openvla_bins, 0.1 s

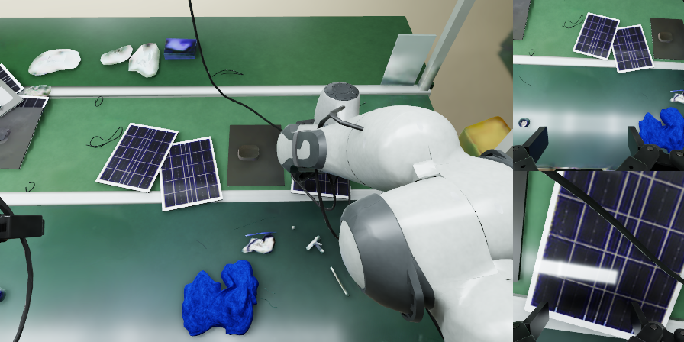R 171 34 1009, 1 55 84, 99 -14 8, 88. L -350 83 515, 2 14 99, 100 -6 -1, 88. Camera 877, 0 -57 -82

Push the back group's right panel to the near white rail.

130 128 128 130 118 110 255 128 128 128 128 128 128 253
